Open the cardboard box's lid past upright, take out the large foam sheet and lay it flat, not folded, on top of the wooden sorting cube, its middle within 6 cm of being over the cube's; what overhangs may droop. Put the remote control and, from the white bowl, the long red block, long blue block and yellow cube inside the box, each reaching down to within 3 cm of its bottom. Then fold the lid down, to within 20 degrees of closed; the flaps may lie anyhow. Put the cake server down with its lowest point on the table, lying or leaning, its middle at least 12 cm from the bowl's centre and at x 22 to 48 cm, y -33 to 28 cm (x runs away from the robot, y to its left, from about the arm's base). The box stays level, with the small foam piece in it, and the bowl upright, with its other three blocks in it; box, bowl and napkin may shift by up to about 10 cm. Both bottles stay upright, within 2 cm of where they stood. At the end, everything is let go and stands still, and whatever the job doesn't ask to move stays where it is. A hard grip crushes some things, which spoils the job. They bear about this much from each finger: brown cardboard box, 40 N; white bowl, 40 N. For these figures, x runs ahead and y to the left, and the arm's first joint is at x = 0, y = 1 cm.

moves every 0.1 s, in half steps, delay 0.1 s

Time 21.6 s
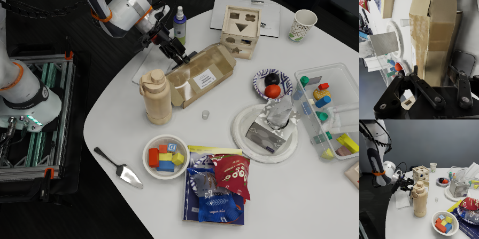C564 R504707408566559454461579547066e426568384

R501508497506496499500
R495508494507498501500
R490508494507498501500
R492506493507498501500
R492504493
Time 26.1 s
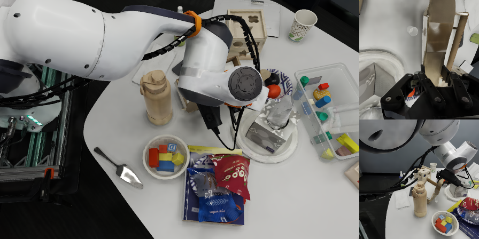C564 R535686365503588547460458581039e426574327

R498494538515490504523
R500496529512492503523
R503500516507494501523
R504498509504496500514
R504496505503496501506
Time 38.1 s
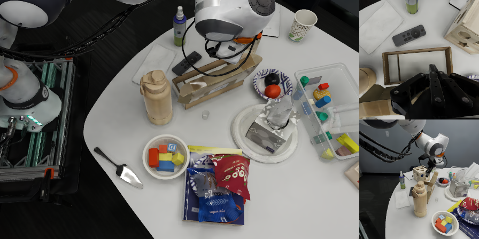C564 R533684399487594532593500538000e434571358

R514494449504484503500
R520496458506488504500
R525498464509490505500
R529502467510490506500
R531504468512492507500
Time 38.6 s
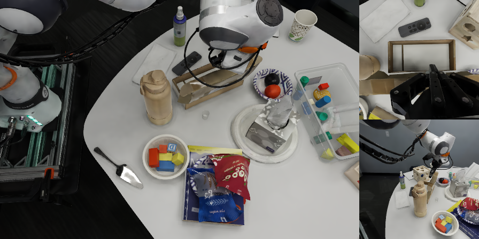C564 R533683390485593533591500543000e434572355

R527506476511492506500
R527506478511492504500
R525506484511494504500
R524504484511494504500
R521502488511494504500
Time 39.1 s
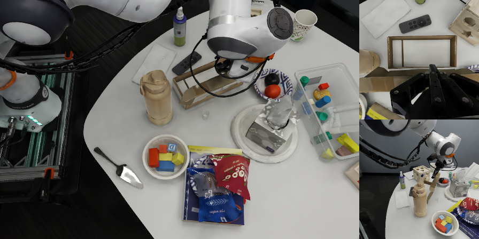C564 R536683385482592535590501543000e437576352

R521502488511494504500
R521502488512494503500
R522502485512494503500
R518504487511494504500
R515502491510494502500
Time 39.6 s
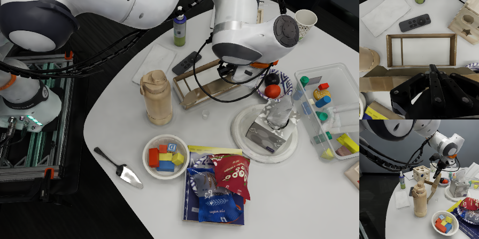C564 R538683383481591537590501544000e439578351

R511502495510494502500
R508502498508494503500
R508500498508494503500
R508500498507494501500
R508500498507496501500
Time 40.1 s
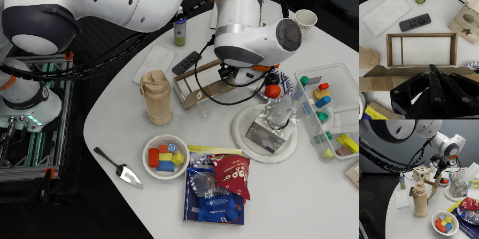C564 R538684382480590538590501544000e439579350

R508502498507496501500
R508502498
R506500499
hold
hold
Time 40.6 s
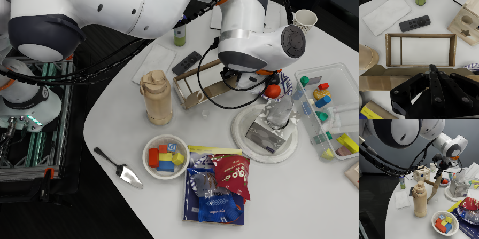C564 R539684382479589541589500546000e441582348

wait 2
R496500497
R496500497
R496500497
R496500497
R496500497
R490498507495500498500
R483498517492500497500
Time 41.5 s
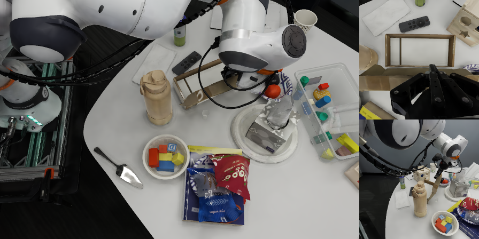C564 R540684382479589541589500546000e441582349

R478498528489500496500
R476498538486502493500
R477498540483504492500
R474498539482504491500
R465502543481504491500
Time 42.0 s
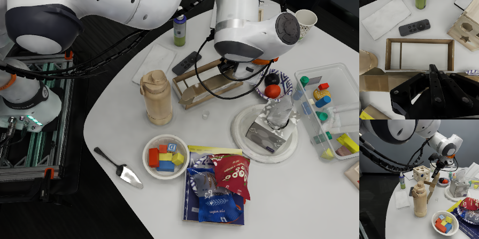C564 R537683388479590538588500547000e439579351

R455504550481502491500
R437518534468502488540
R422530517460502486540
R434526500465502488537
R429530480465502486529
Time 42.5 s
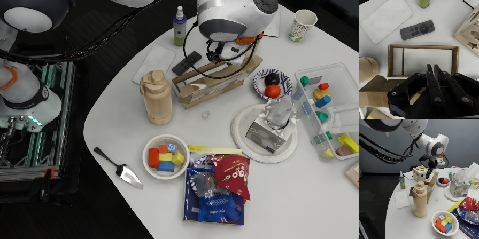C564 R529687397483595525588504547016e434572357

R431534462462504485520
R441530459466504485512
R443536463466502485500
R449536467466502485500
R454536468469502486500
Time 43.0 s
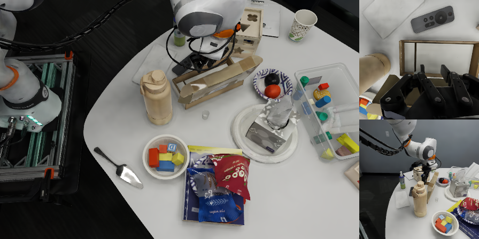C564 R519694392488599505588509546040e428566362

R466524479479502488500
R475522485484500490500
R485518487487500491500
R489518490489500490500
R490518494491500491500
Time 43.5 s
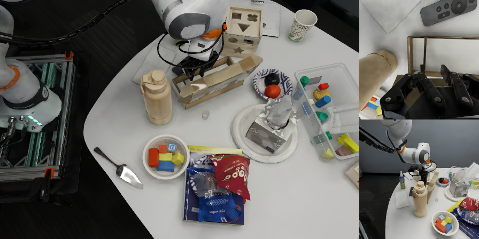C564 R513701389490599492588512545040e427565365

R492518497493500490500
R495516498494500492500
R495516498494500492500
R496518500494500492500
R498516501496500491500
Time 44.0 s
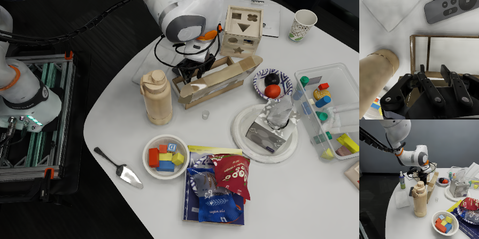C564 R511704387492599488589513544040e427565366

R502512504497500493500
R504508505499500494500
R505506506499500494500
R507506506499500494500
R507506506499500494500
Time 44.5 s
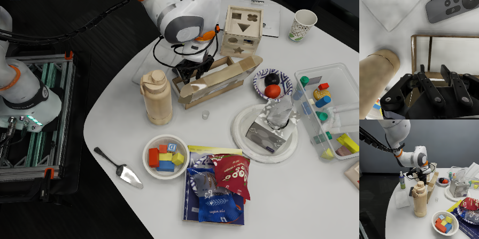C564 R510705387493599486589513544040e427565367

R504506505
R502504504
hold
hold
hold
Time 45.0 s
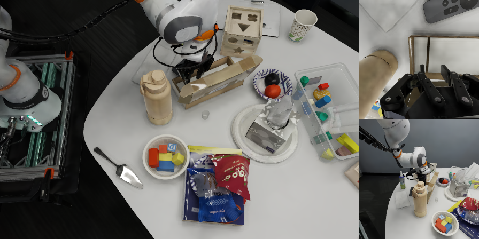C564 R510706388495599486589511544040e427566367

hold
R511520508
R521538517
R520558515
R519566511
R515554504
R515546499
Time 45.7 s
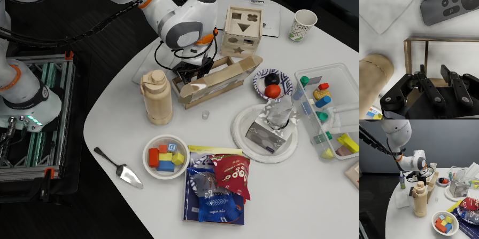C564 R511713389495599486589511544040e431569368

R514536498
R515526499
R513524500
R512520501
R512520501
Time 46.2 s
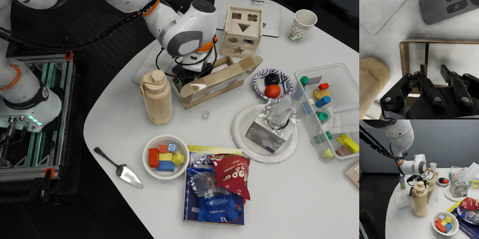C564 R511719388495599486589511544040e435572369

R512516501
R512510501
R512504501
R512504501
R512504501
R507504501
R502504499
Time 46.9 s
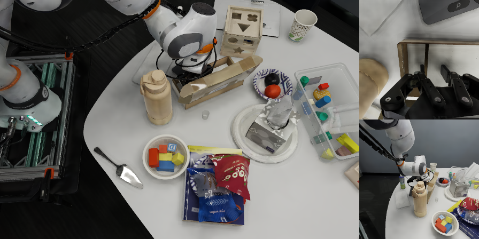C564 R512721388495599486589511544040e436574369

R495504498
R492504497
R492504497
R492502497
R492504497500500500460
R492506497500500500460
R489506496500500500463
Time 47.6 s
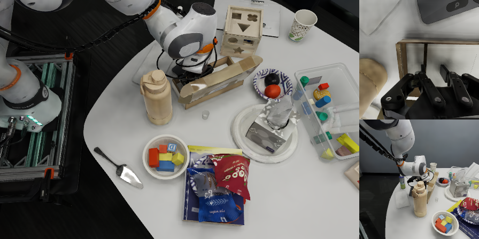C564 R512721388496599486589510544033e436574369

R487506495499500503472
R491506500499500503480
R494506501500500500490
R496504502500500500492
R496504502500500500492
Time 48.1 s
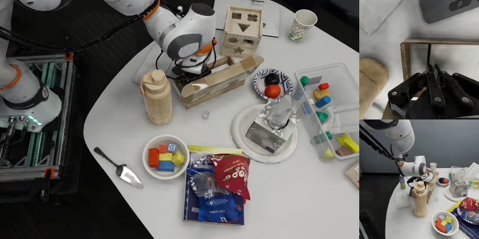C564 R511721388496599486589510544009e435573369

R496504502501500502492
R496504502
R496504502
R496504502
R496504502
R496504502
R496504502
R495484503
R490466502
R500440509
R509414514
R524384522
R540360528
R549348530
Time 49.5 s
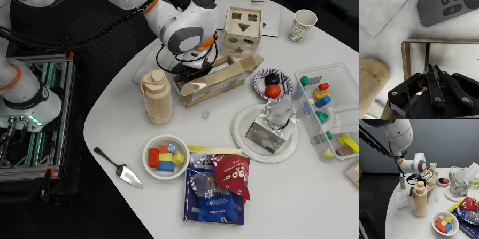C564 R513715390495599486589511544008e433571369

R553346533
R553346533
R551348533
R551346533
R549344534
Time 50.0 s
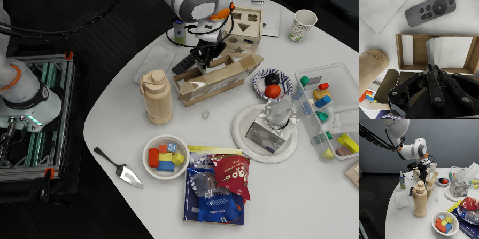C564 R522692397496599485590510543008e428567370

R548342537
R548342537
R533362529
R522382518
R508380521505502497492
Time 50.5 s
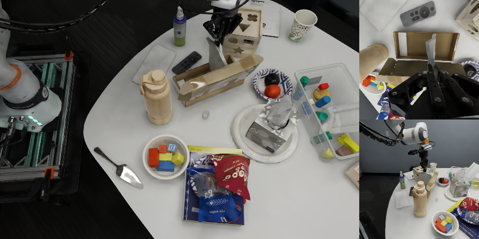C564 R531670402496599485590510543008e427565371

R499368527506506490492
R495350546509514481492
R491338562510522473492
R501344572511526471492
R512356576512528468492
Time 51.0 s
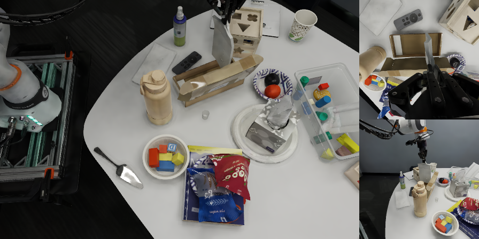C564 R534651410505599488593499537008e422562372

R531382571512526470492
R548406564511524471492
R549428548509518476492
R562442544507518477492
R576450544506518475492
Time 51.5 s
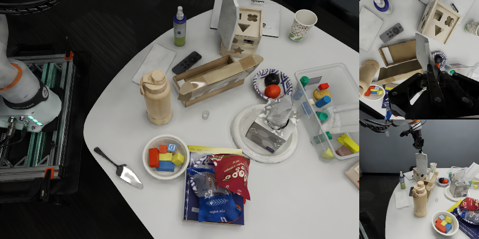C564 R539635423520598493596482522008e418560375

R578456543505516478492
R587462545504518476492
R594466544506518475492
R591468539506518475492
R595472537506518475492
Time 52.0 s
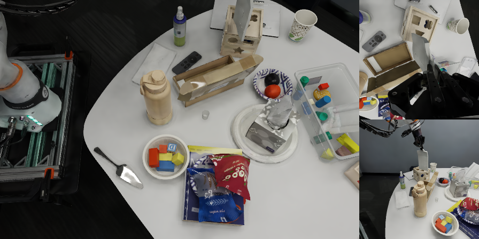C564 R551633431532595494594469512008e424565379

R599472537508520474492
R590472533506518475492
R593476534506518475492e542562547
R598478536507518472492
R590474533506516475492
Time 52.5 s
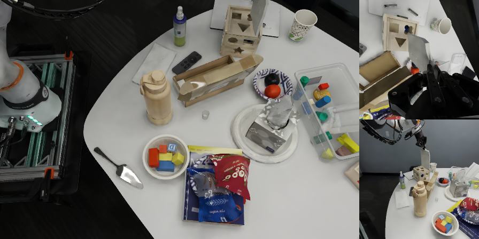C564 R565635438542590493590457500008e432574384

R593478534506518475492
R599478533507520472492
R592474527505518473492
R575498522503512479492
R556520516504506485492
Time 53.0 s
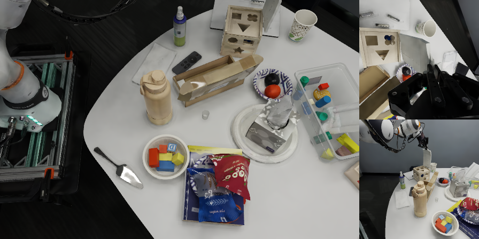C564 R579639444552585491584448490008e439587391

R523532511502504490492
R498534505501504493492
R461514503500502496492
R429496500
R426476493
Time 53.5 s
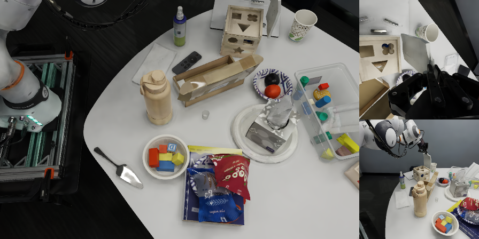C564 R581652448554584492583445488008e441593394

R410470487500504500492
R403472486499504503492
R399488488
R400502490500502504492
R403512490
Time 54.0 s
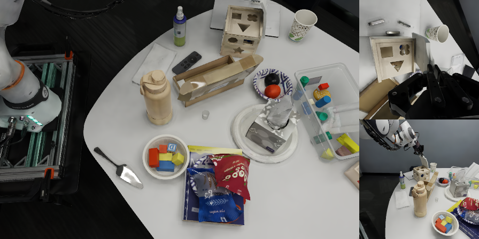C564 R568656451552585492584447487008e435582393

R406518489502502504492
R413520488501502502492
R415522489501502502492e445446500
R422526490501502502492e450454506
R428530492502502504492
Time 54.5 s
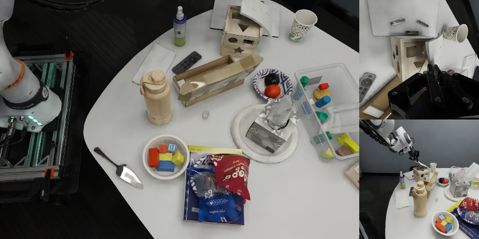C564 R553668452549587492586451487008e429576393

R431534495503502507492
R440532495505502506492
R457512494506502504492
R464504495506502504492e473480508
R471498496505504502492e472482511
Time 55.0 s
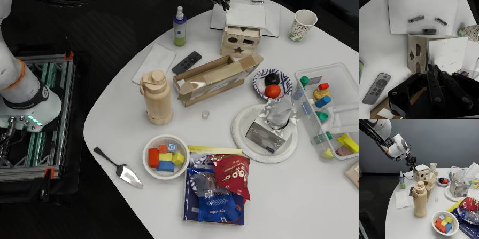C564 R542681453544589492588455488008e427574395

R475492498
R478492501504500503492
R485490501
R488488499
R492488502505500502492e481490511
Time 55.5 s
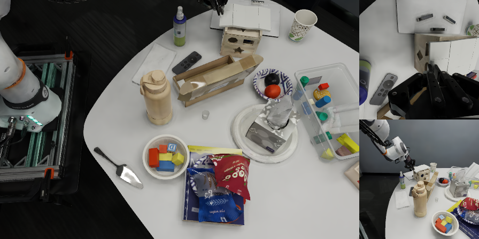C564 R538686453542590491589457487008e425574398

R495486503e480490514
R495480503503498501522
R492478502502498499522
R492476497504498498521
R493474494504498498512
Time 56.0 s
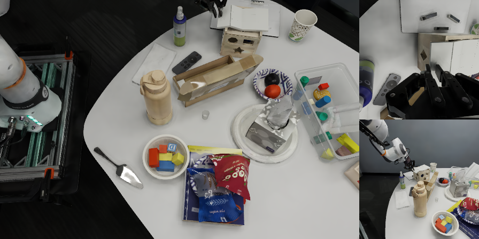C564 R536688452541591491590458486022e423575400

R494470496
R496466497e478482499
R497464499e478482499
R496464502
R496466502
